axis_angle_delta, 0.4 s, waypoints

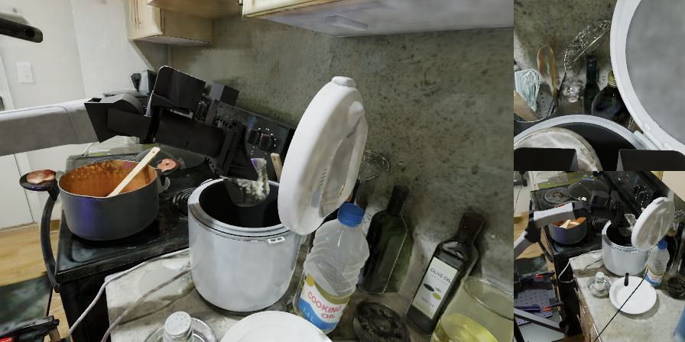R 636 -166 234, 92 -24 -29, -24 -97 4, 4. Camera 371 -536 433, 55 74 -38, 82 -56 10

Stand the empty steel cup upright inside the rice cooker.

position: 1.6 0.5 -10.1; rotation: -0.28 0.92 0.26 12.8; gripper: 0.0
